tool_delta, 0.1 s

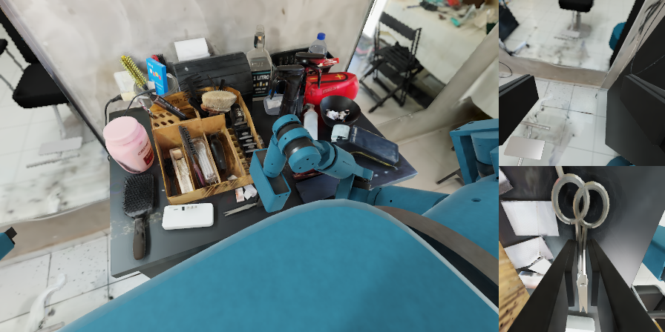R 45 628 328, -12 99 -3, 34 2 -94, 8. L -636 607 199, -37 64 67, 87 -1 49, 72. Base. Head -30 54. Camera 650, 2 81 59, 100 -2 0

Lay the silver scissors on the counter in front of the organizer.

R502499506500500500513 L500500500 B500500500
